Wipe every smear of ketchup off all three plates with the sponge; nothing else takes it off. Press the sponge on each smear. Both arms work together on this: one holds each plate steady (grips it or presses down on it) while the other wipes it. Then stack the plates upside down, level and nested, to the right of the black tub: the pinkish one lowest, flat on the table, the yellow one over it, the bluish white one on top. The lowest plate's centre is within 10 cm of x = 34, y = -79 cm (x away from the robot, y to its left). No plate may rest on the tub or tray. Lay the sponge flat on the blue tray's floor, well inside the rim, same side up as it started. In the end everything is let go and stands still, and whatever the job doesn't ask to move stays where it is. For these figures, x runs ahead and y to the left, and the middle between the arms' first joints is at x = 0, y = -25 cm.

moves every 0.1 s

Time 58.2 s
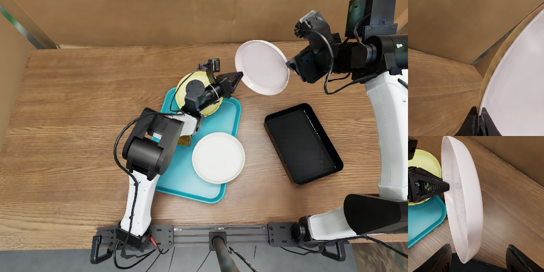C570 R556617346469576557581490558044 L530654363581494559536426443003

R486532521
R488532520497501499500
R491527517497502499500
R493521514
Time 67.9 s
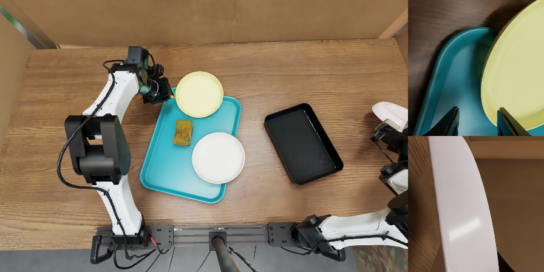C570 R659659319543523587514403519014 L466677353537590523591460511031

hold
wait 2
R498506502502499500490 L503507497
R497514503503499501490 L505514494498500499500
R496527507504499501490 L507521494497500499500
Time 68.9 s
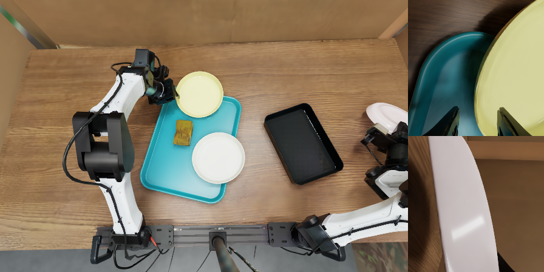C570 R659668321544513589507401511014 L470682355538589524591459509031

R499510507503499501490 L502517492496499500500
R502511507503499500490 L502517495497499500500
R504510508503499500490 L503517495497499500500
R506506509504499499490 L503516495497499500500
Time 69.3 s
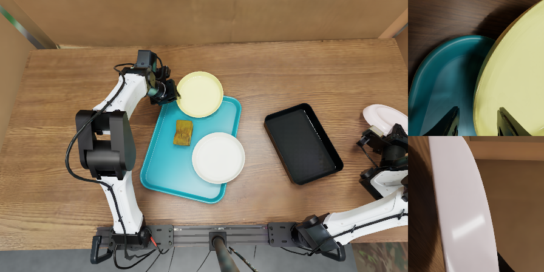C570 R659672321544511589506401509014 L471684356538589524591459509031

R507500509504499498490 L503514495497499500500
R505500507503500499490 L502512495
R503501504 L502510497
R503503503 L501508498499499500500
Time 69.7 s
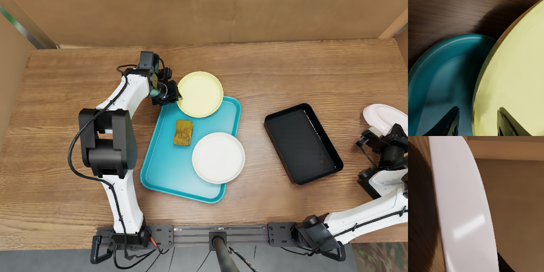C570 R660673322544509589504400507014 L472686356538589523591459509031

R503502503 L501506499
R503501503 L500504499
R502501504 L499505496
R502501504 L499504496
R502501504 L499505496
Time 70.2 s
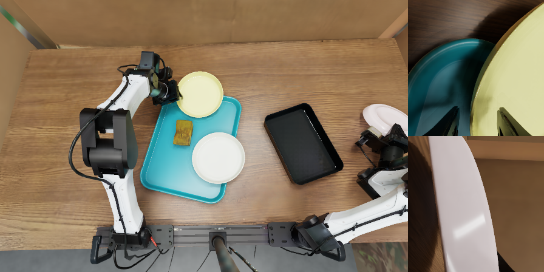C570 R660674322544508589504400507014 L472686357538589525591459509031

R503501504 L499505496
R503501503 L499505495
R502500502 L499505495
R501500502 L499504496
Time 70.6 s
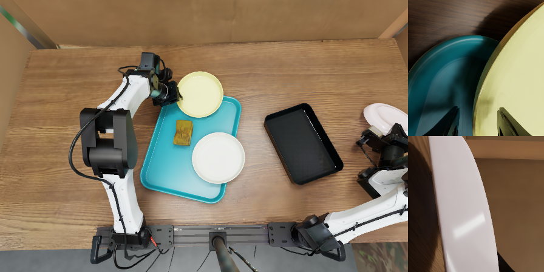C570 R661674322544508589505400506014 L472687356538589524591459510031

L500501498
hold
hold
hold
hold
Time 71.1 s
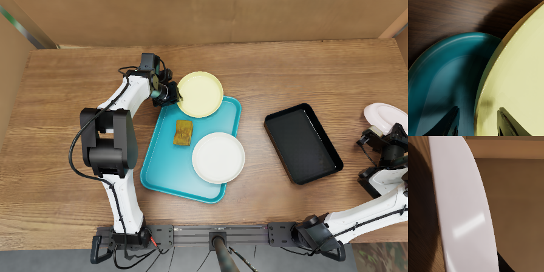C570 R661674322544508589505400506014 L472687356538590524591459510031

R497503497496500502490 L500500500500500500469
R495505494493500504490 L500499500500500500469
R492513487487501508527 L500499500500500500491
R489524481482501510527
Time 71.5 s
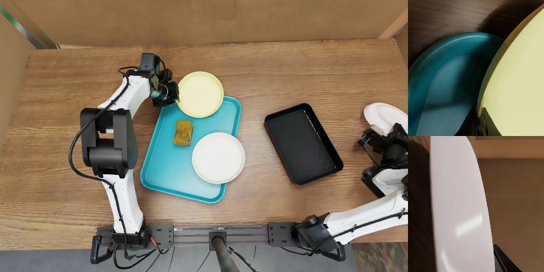C570 R660678321543521588515402516030 L472687356538590524591459510003

R487527476481501509525
R492509476484501503507
R495497475487500499500 L499485501503500498498
R492499473487500500500 L498471502506500495498
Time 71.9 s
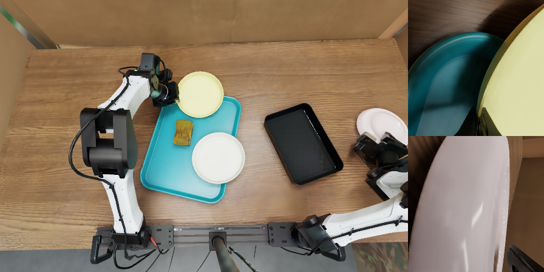C570 R656686315538543582528410535046 L472687356538590523591459510003

R487500470487499500500 L503463502509500493498
R483501467487499501500 L510454504512501490498
R482497465488499501500 L517450506515502488498
R481494464488499502500 L523451505516503486498
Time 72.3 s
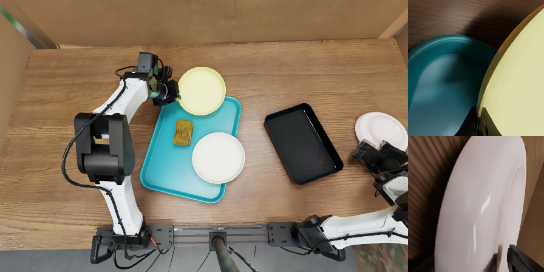C570 R652687307535555576532417545046 L474682356542586530589454507003

R487479471490499500500 L525460503513503487498
R495464480493499496500 L526467501511503488498
R503450489495498493500 L527470500510503488498
R500446498497498494500 L526470499510503488498
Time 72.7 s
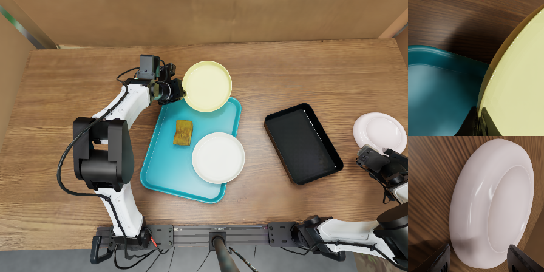C570 R646680299530567568539427556046 L481677357551577539584445500003

R494446505498498496500 L525468501511503488498
R486450508499499499500 L525467501511503488498
R478455514500499501500 L525467500511503489498
R475458516501501503500 L525468499510503489498
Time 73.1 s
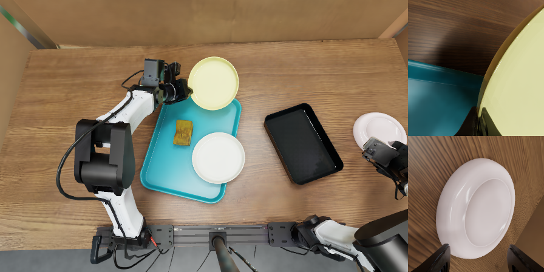C570 R640668301525572565541432560046 L487674358557569545579439493003

R473460517501502504500 L524468499510504489498
R483469512502503502500 L518471499508503491498
R483469512503503503500 L518471499508503491498
R478469511502503505500 L520469500510503490498
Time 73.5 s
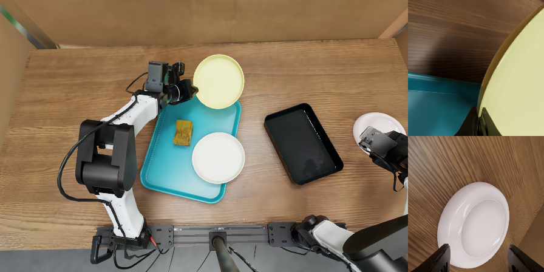C570 R632661304520575562547437562046 L492672359562561549575435488003

R472464516502503506500 L523468500511504490498
R481466513504503502500 L519470498508504491498
R481467513504504503500 L518474498507503491498
R476469511502504506500 L519476499508503491498
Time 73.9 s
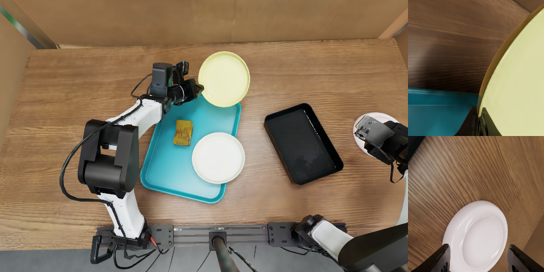C570 R623654309515578561552441562046 L497670360566553553570431483003

R471464515502503507500 L521480498508503491498
R480468512504503504500 L518483497506503493498
R479470513503503505500 L518485497505503492498
R473474514500504508500 L519485499506503491498
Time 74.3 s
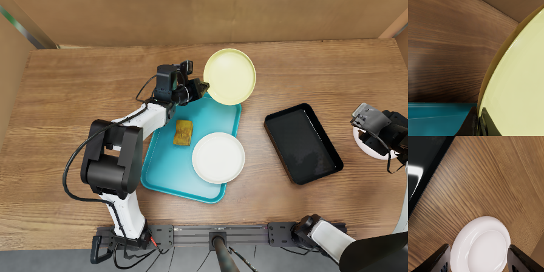C570 R614646313509580559558447562046 L502666360569544557565428476003

R470472518500503509500 L521487499507504491498
R470475519501504510500 L522492497505504492498
R470479517500505511500 L521497497504503492498
R467479517500504511500 L520498498504503492498
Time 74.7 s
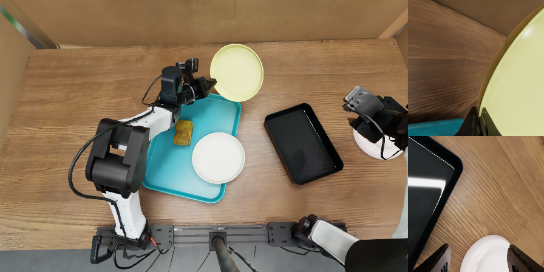C570 R603639319501582557563455563046 L508662361574532559559426467003

R467477518500505511500 L519497499504502493498
R467477518500505511500 L518497499504502493498
R467478518500505511500 L518497500505502493498
R466479518500505511500 L518493503506501493498
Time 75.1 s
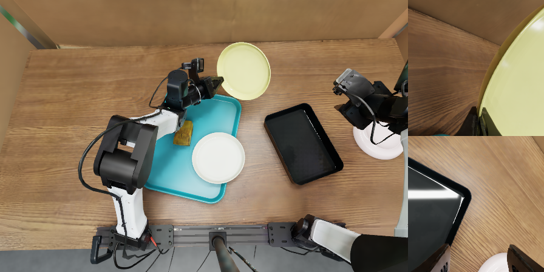C570 R592633325494583556569463562046 L514660361577521560552425460003

R465480517500504512500 L519490505506501492498
R465479517500504512500 L520485507508501492498
R464479517500504513500 L520480510509501492498
R462479518500504513500 L519478511510500492498
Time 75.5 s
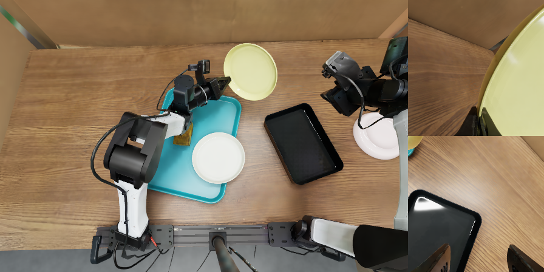C570 R581627330486583555574472561046 L520658361580511559546424453003

R461479517499503514500 L519476511510500491498
R468482513499503512500 L515480509508500493498
R470482514500502512500 L513486508506500494498
R471483513501502511500 L511487507506499495498
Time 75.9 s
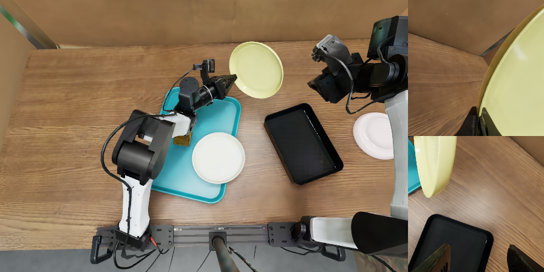C570 R572622335481582554578480559046 L525656362581504559541425449003

R471483513501501511500 L510487507506499495498
R474485510500501510500 L509486507506500495498
R478487508500501508500 L508486508506500496498
R481489506500501507500 L506486508505499496498
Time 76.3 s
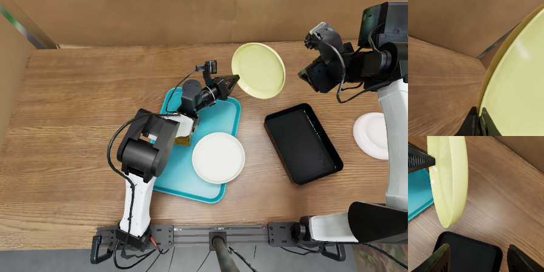C570 R564618340475580554581486557046 L527657362581500559539425447003

R484491505501500506500 L506486507505499497498
R487491505501500505500 L507487506505499497498
R488492504501499505500 L507487506505500497498
R488492504501499504500 L506488506505500497498
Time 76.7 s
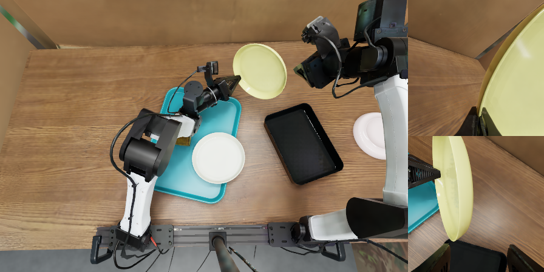C570 R562616341473579555582489556046 L528657361581499559538425446003

R487492503501499504500 L505488506505499497498
R488492503501499504500 L505488506505499497498
R491494502501499503500 L505487506504499497498
R494496501501498503500 L504487507504500497498
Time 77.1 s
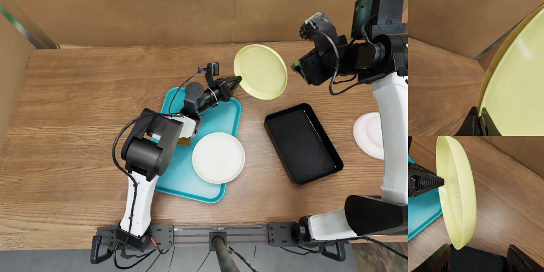C570 R560615343472579555583490555046 L529658361581498559537425446003

R494497500501498502500 L503486507504500497498
R495496500501498502500 L503486507505500498498
R495496500 L503486507505499498498
R495496500 L502488505504500498498
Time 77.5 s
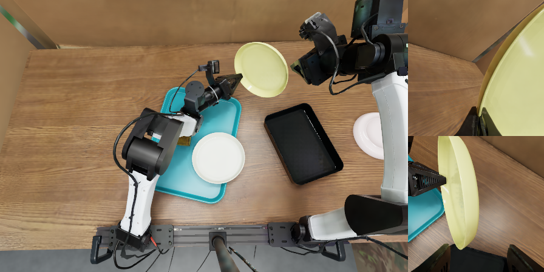C570 R559615343472578555583491555046 L529655362581495559536425444003

R495497499 L501494503
R496498499
R498498500
R499498500
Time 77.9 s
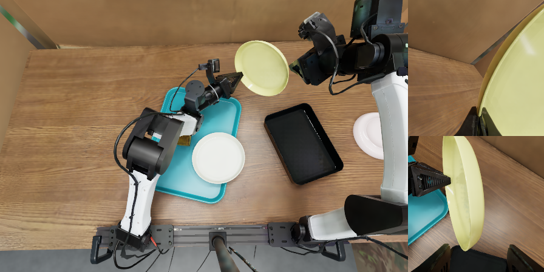C570 R558615342470578555582492556046 L529655363581494559536426443003

hold
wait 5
R499504504
R498510508
R496521511498499500500
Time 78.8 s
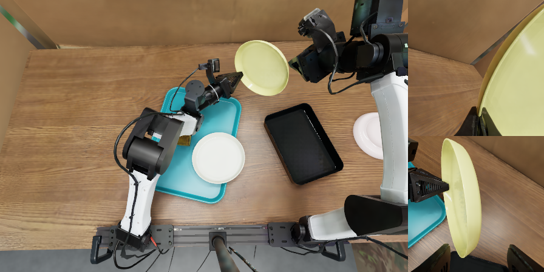C570 R558613345469575558582490556046 L529655363581493559535426443003

R494533512494500500500
R492545515492500499500
R492548516492501499500
R494545513493502499500
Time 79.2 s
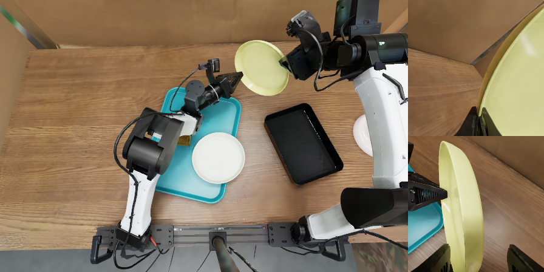C570 R554621351468575557581490558046 L529655363581493559535426443003

R497538510494502498500
R499534507494503498500
R502528504494503498500
R502527503494502498500
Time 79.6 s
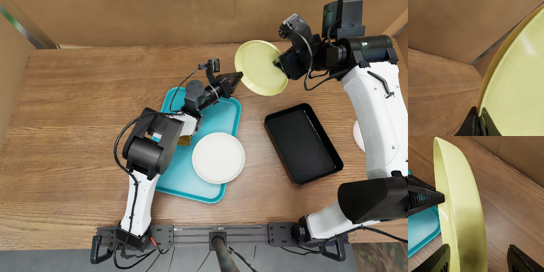C570 R552625354468576557581491558046 L529655363581493559535426443003

R501526504495502498500
R500525504495502499500
R500526503495502499500
R501526503495502499500
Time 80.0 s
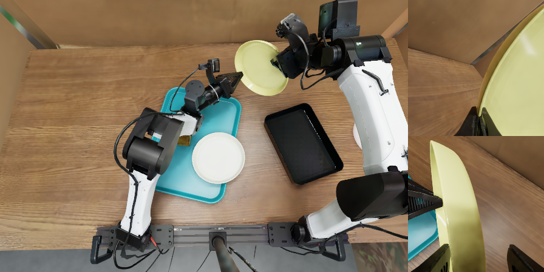C570 R551627356467575557581490558046 L530654363581493559535426443003

R500524502495502499500
R499521502495501499500
R501520501495501499500
R502518500495502499500
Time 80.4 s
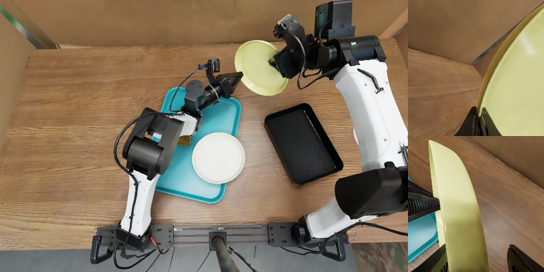C570 R550628357467575557581491558046 L529654363581493559535426443003

R503516500496502499500
R503514499496502499500
R503514499496501498500
R503514499496501498500
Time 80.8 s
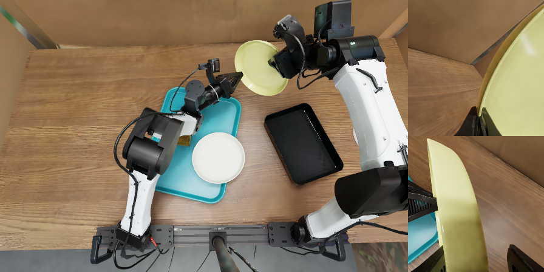C570 R550629357467576556581492558046 L529654363581493559535426443003

R503513499497501498500
R503510498497501499500
R502508498
R501505499
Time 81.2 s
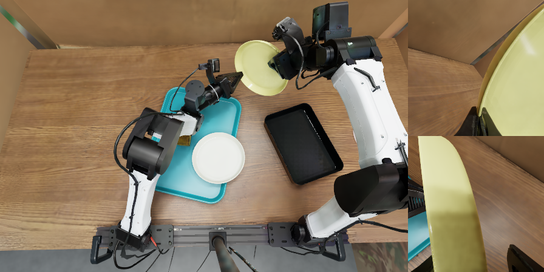C570 R550631357468577555581492558046 L530654363581493559535426443003

R501504498
R501503499
R500502499
hold
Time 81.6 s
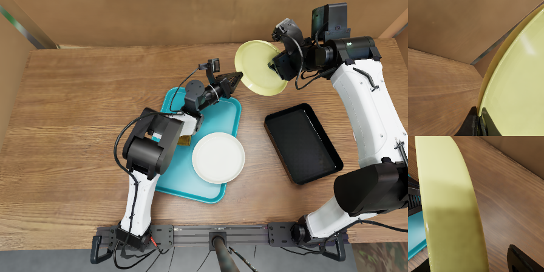C570 R550632357469578555581492558046 L530654363581493559535426443003

hold
R500500500500500500460
R500500500500500500460
R500500500500500500477
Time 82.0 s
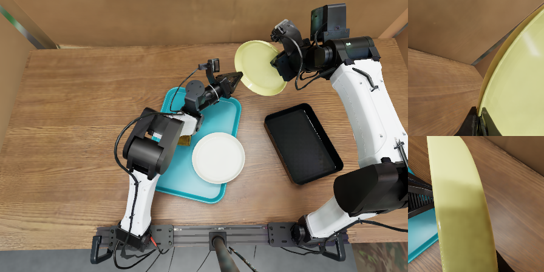C570 R549632356466578553581494559014 L529655363580493559536426443003

R504499503501502499487
R504499503501502499487
R504499502501502499487
R504499502
R504499502
R503500502 L500499499500500500537
R503500502 L500499499500500500537
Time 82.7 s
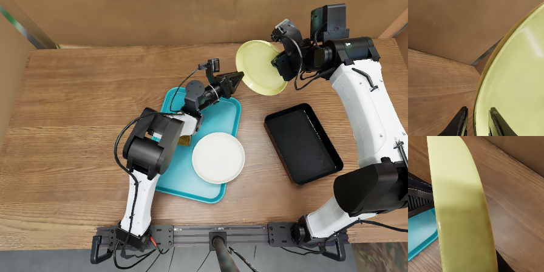C570 R550633357469578554582492557014 L529655363580493559536426443028

L500499499500500501522
R497497499
R495497499501497502490
R495497499501497502490
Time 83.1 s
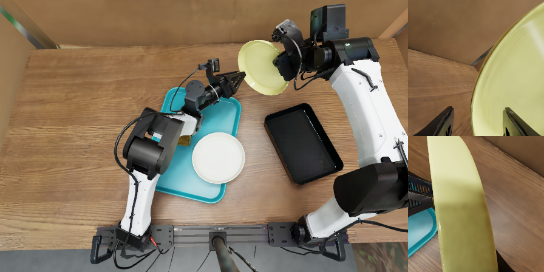C570 R551633357471579555582491556014 L529655363580493559536426443039

R495497499501497502490
R496497498500497501490 L492500494
R497497498 L484500489499500501500
R508493496503499498490 L473502480
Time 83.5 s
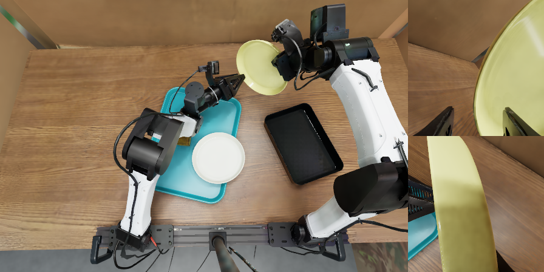C570 R550633357469578554582493557014 L529656362581495559536425444039

R519488494506500496490 L465498476499499501500
R520487493506501495490 L468496483
R529483489508501492490 L471500479496498502491
R534482486510501489490 L474507471491498504491
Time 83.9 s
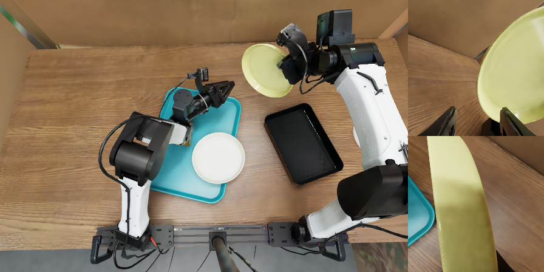C570 R556634355472578556581489558014 L520657354580499560538423448033

R536485486509501488490 L476508471490498504500
R541488485509502486490 L477506472489497505500
R543491485510502484490 L478507471487496506500
R543492484509502484490 L479507471488495506500
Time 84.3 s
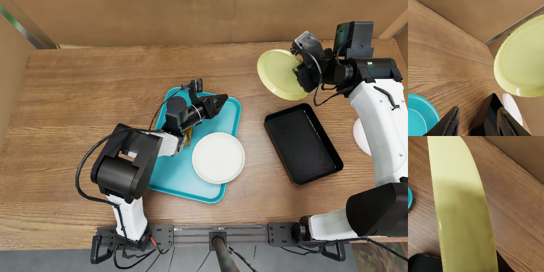C570 R567635351481577561580476555014 L514660343580514559543418461031

R544491483509502483490 L480505472489494506500
R545490483509502482490 L480509470487494507500
R544491483508502482490 L481510471487494507500
R545492483508502482490 L482509470488494507500
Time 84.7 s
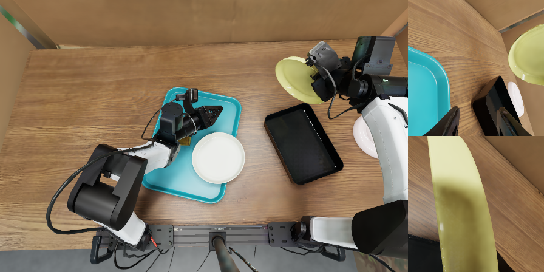C570 R579635347491574566577463552014 L510662334577527558549417474031

R546493482508501482490 L482510469487494507500
R544493482508501482490 L482511470487494507500
R544493482508501482490 L482511470487494507500
R543493481508501482490 L482513468485494508500
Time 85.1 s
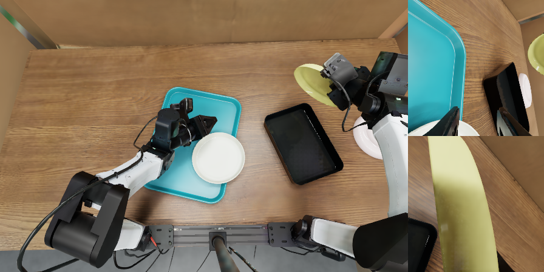C570 R594637342503568573570446547014 L504665323571544554557418492031

R540494482507501483490 L483513470486494507500
R539494482506501483490 L483512471487494507500
R540494482506500483490 L482514469486494507500
R538494482506500484490 L483515469486494507500
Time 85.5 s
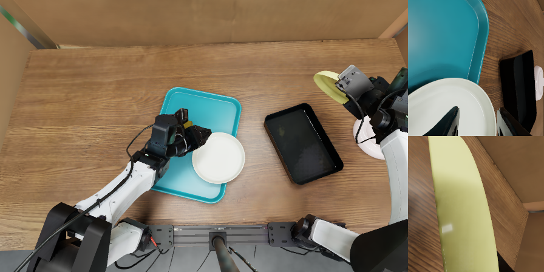C570 R608638337515562577561433542014 L500667313566558548563423507031

R538495482506500484490 L484510472487494507500
R536495483507499484490 L484508474487494507500
R535496483506499485490 L486504478488494506500
R533501484504499486490 L487502480489495506500
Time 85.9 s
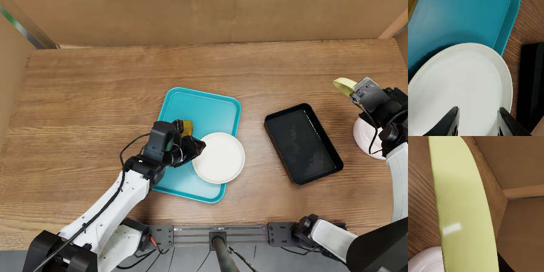C570 R621639332524554581551422536014 L495670302559571539568431523031

R532506485504499486490 L487501482490495506500
R529508487503499488490 L490497487493495505500
R530513486502499489490 L489497486492495505500
R533516487503499488490 L487499481490495506500
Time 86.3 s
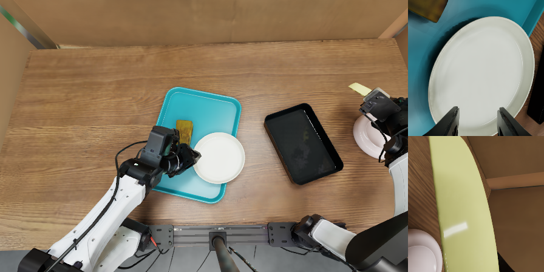C570 R633641328532544584540413530014 L491671293553580529572439534031

R533519486502500489490 L487501481489495506500
R532522485501500490490 L488501484491494506500
R532521486502499489490 L489503485491495506500
R532520486503499489490 L490504485491495506500
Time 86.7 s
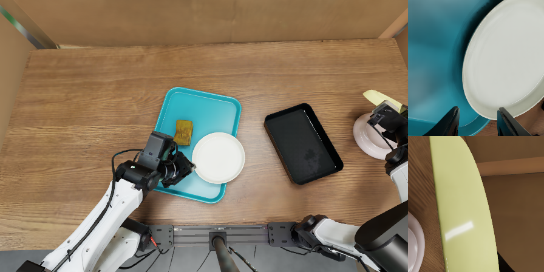C570 R645646324538534586528407524014 L486674285547586518574450545031

R522518489501499493490 L493502491494496505500
R517516491500499494490 L497505498497497504500
R515511494501499494490 L499508501499497503500
R516510494501500494490 L499511501498497503500
